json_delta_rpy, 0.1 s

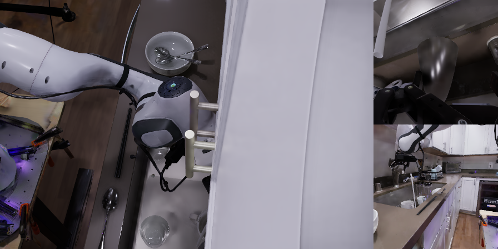R 782 -63 166, 49 -24 -84, 47 88 2, 88. Camera 697 -439 1135, -6 48 -87, 99 12 0

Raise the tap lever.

{}
